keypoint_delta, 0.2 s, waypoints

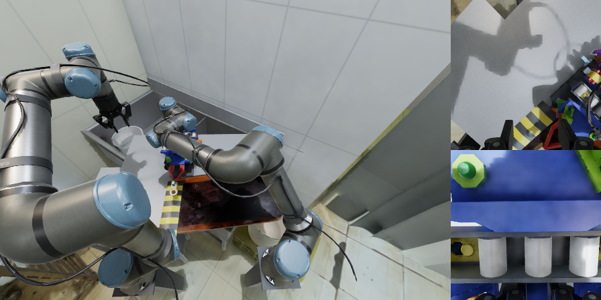R -254 809 689, 0 100 0, -100 0 -4, 22. L -439 542 566, 0 100 0, 66 0 75, 48. Camera 951, 2 77 63, 100 -2 0

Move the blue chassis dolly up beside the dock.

R500498500477500498521500499 L500500500503500503497500497
